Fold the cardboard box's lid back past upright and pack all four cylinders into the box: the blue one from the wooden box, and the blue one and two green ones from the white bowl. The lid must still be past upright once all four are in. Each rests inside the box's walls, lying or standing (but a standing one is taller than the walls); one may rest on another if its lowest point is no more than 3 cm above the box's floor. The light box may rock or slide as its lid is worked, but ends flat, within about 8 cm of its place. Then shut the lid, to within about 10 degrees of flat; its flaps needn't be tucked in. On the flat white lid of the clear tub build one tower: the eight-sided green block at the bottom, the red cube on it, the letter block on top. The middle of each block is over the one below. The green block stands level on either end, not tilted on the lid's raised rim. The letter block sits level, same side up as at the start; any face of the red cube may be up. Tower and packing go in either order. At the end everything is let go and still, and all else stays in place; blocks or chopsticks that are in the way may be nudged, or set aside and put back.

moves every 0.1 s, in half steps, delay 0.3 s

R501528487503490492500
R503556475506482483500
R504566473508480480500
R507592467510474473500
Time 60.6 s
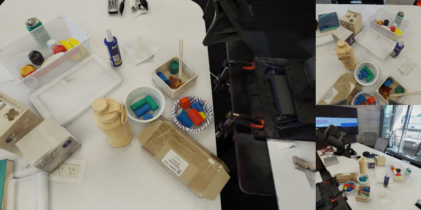C563 R524579339425566505511504599073

R513614467511472466500
R514612469508474466500
R515614467508472466500
R517612463510470467500
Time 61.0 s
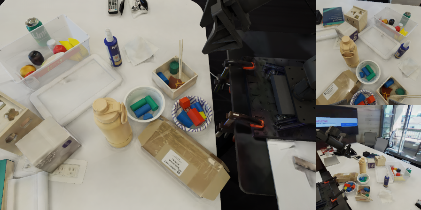C563 R523583335427569502502500600073

R520604466508472469500
R524608467508472466482
R524612467511470466482
R524602470508472469495
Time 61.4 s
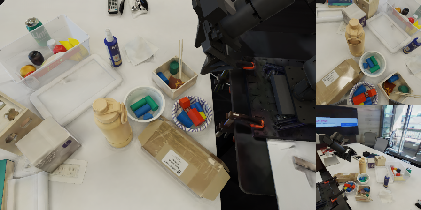C563 R523595330437577496489495599073

R531608469510472467506
R534610469510470467500
R534602472508474469500
R540606474510472465500
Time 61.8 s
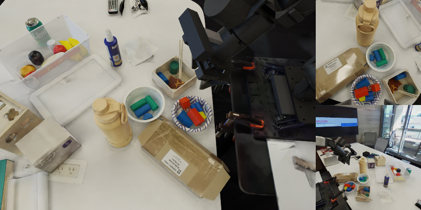C563 R523606325447584492475493597056

R541608473511470466500
R540598474508472469500
R547602476510472467500
R547604476511470466500
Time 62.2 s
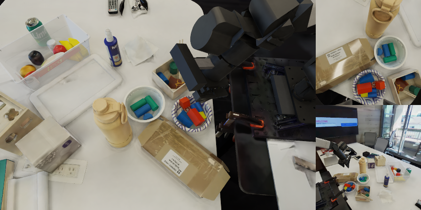C563 R524616321456589491464492593054

R547596479510474467500
R551598480510474467500
R548592483510474470500
R548590483510474470500
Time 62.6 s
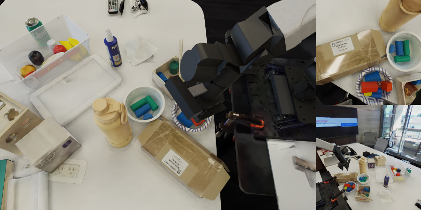C563 R526630315470595490449493586054

R545570491508480475500
R538560493507484479500
R534552494506486480500
R534554491506486480500
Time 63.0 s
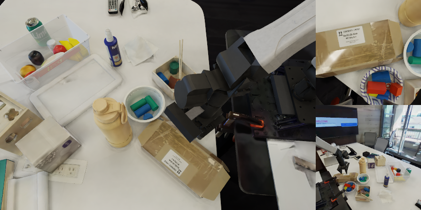C563 R528639312481598491440495580054

R530548493504486482500
R524540493503488486500
R521536493503488489500
R517534491503490489500
